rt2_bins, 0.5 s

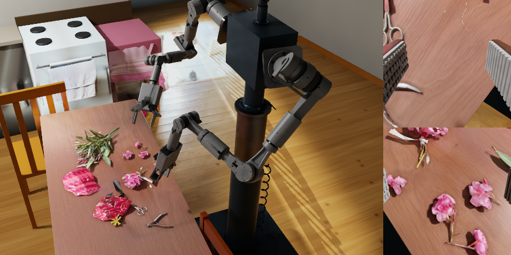R 451 -220 166, 46 54 -71, 77 -64 1, 81. L 470 125 125, 17 -26 -95, -83 -55 0, 60. Base. Camera 807 1376 1261, -29 -77 -56, -94 35 0

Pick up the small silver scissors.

0 128 128 128 128 128 128 0 128 128 128 128 128 128 62 148 130 128
